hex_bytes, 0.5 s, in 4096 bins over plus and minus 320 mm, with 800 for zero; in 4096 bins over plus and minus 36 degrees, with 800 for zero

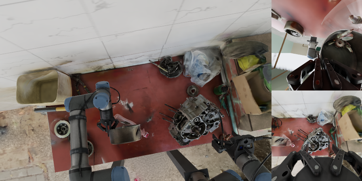R 409 924 -122, -9 88 46, 99 1 17, 88. L -156 1178 -157, 8 40 -91, 97 19 17, 8. Camera 1343, 0 100 9, 100 0 0

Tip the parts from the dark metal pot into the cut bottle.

8008008008008008000008218047E581D7607FBFF8
